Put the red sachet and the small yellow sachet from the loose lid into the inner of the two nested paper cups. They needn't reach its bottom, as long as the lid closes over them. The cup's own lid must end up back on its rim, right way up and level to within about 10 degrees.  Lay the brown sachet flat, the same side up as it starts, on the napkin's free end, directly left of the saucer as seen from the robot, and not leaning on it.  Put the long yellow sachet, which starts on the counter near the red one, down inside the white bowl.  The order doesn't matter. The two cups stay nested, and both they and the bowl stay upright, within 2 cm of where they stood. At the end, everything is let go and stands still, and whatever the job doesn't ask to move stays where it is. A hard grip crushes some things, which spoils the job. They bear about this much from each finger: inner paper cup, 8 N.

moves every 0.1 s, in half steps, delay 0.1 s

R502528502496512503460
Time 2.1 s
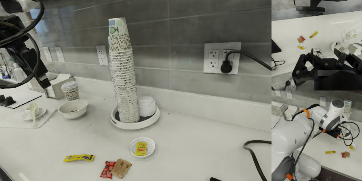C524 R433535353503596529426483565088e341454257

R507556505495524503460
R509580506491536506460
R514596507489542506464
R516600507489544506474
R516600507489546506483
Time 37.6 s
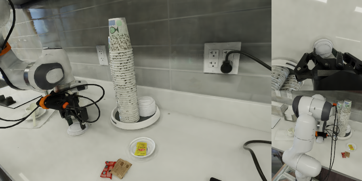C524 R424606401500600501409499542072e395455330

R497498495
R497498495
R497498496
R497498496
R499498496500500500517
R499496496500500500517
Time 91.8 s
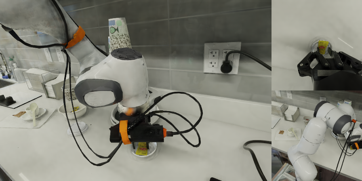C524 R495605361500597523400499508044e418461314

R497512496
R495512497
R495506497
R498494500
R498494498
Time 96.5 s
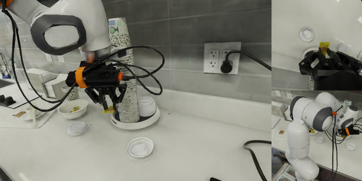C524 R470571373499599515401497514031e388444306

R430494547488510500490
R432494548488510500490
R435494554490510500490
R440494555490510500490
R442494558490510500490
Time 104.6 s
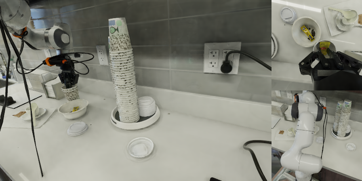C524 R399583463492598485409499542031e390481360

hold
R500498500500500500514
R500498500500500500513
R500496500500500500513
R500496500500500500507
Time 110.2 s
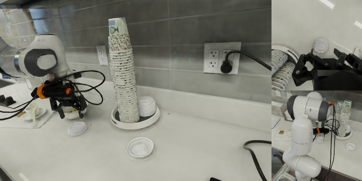C524 R422594400500600500401500516088e389449322

R509516513
R509518515
R509514516
R509510516
R512506518
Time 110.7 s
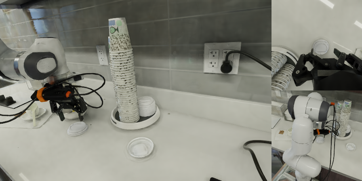C524 R422596399499600501401499516088e389449322

R512502518
R512502518
R510502518
R510502518
R505502517
R501502514
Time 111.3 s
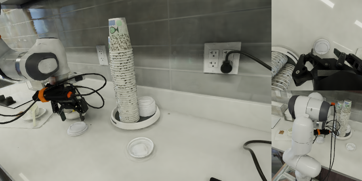C524 R424596400500600501401499517088e390450323

R498502509
R495500505
R496498501
R498498498
R499498496
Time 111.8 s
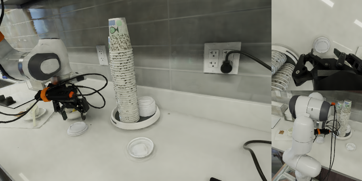C524 R424597402499600502402498517088e391451324

R499498494
R499498494
R499498494
R499498494
R499498494
R499498496
R499512494
R499524494
R499534496
R500532498
R501532504
R504528507
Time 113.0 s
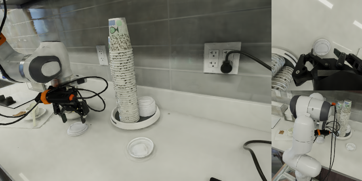C524 R423600400497600500402497518088e392452326

R506528511
R506528511503498495500
R509528513503498495500
R509530513503498495500
R509524515503498495500
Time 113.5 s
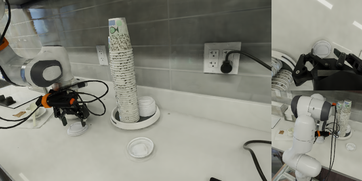C524 R423604399497600500402497518088e393453328

R509518515505498495500
R509512516505500495500
R509508515505500495500
R509508515503500495500
R509508513503500495500
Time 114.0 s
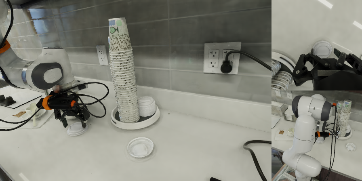C524 R423605400497600500401497517088e394454329

R508508511
R504506507
R503504505
hold
hold
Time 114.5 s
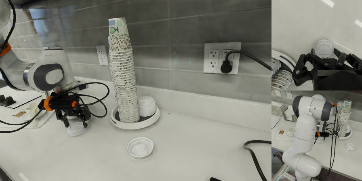C524 R424606401499600501402499517088e395455330

hold
hold
hold
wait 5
R500498498500498500460
R500498498500498500460
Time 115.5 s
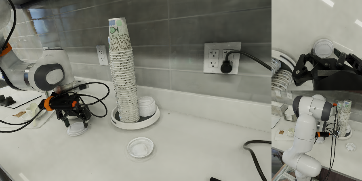C524 R424606401499600501402499517087e395455330

R500498498500498500460
R500498498500498500460
R497498496500498500460
R497498496500498500460
R497498496500500500460
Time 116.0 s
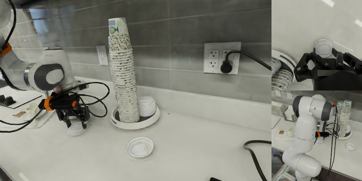C524 R424606401499600501402499517073e395455330

hold
hold
hold
hold
hold
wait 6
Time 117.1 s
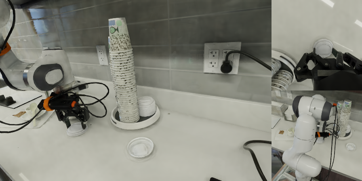C524 R424606401499600501402499517073e394454329

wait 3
R500474502
R500446502
R500422502
R495406495
R494400491
R493400487
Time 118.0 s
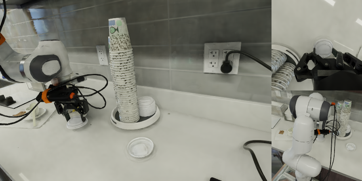C524 R425595403501600503401500517073e389450323

R493402485
R493406485
R489414496
R487420505
R480436524497500505490
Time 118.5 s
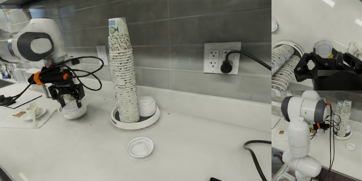C524 R424578402502600503402501517073e382445315

R477448539497498507490
R471464559497500507490
R466478574497502507490
R462488585495504507490
R462500593495504507490
